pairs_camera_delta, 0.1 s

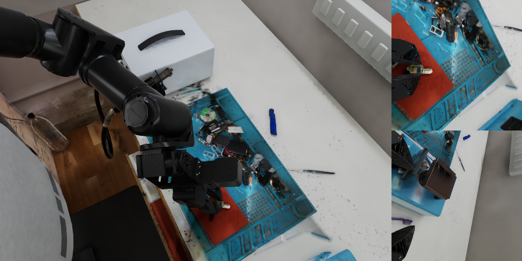R 249 382 381, 48 -27 83, 78 56 -27, 92. L 56 180 685, 48 48 73, -12 86 -49, 14. Camera 710, 0 -49 -87

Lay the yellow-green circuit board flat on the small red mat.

L: position x=-1 y=+2 z=+1 rotation rx=+0.2 ry=-0.3 rz=+0.2 grip=-7
